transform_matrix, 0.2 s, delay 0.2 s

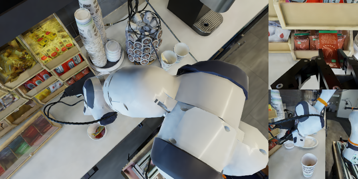R 573 147 113, 82 -7 -57, -8 -100 0, 31. Camera 176 153 882, 23 -21 -95, -68 -74 0
matrix: 0.568 -0.080 0.819 0.573 -0.043 -0.997 -0.068 0.147 0.822 0.003 -0.570 0.113; gripper: 0.031

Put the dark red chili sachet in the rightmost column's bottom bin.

matrix: 0.366 -0.084 0.927 0.635 -0.028 -0.996 -0.080 0.146 0.930 0.003 -0.367 0.099; gripper: 0.000
